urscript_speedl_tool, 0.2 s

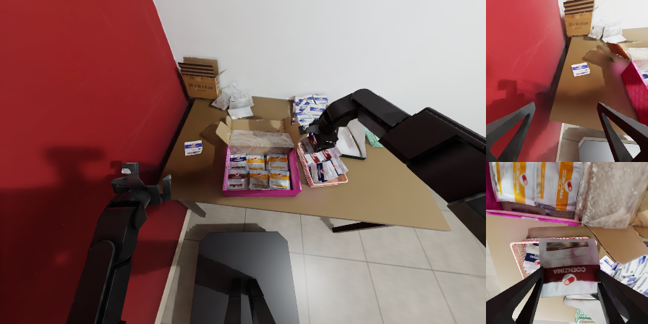R 313 492 378, -4 100 1, -8 -2 100, 74. L -290 442 193, -13 52 85, 99 15 6, 99. Base. Camera 637, 1 87 50, 100 -2 0

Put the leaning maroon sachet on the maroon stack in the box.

speedl(in_tool([0.266, -0.054, 0.000, -0.01, 0.16, 0.12]), a=5) # right
rq_move(78) # right
speedl(in_tool([0.000, 0.000, 0.000, 0.00, 0.00, 0.00]), a=5) # left
rq_move(3) # left
set_base([0.000, 0.000, 0.00])
